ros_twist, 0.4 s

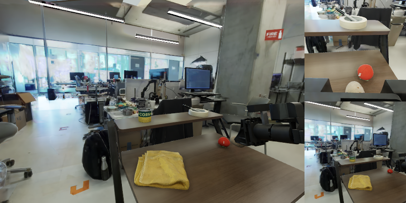R 693 -87 89, 94 -13 -31, -12 -99 4, 27. Camera 361 471 342, 90 -40 -18, -40 -92 3

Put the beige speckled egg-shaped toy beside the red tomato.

twist: {linear: {x: 0.021, y: -0.083, z: -0.055}, angular: {x: 0.01, y: -0.06, z: -0.33}}
gripper: {position: 0.023}
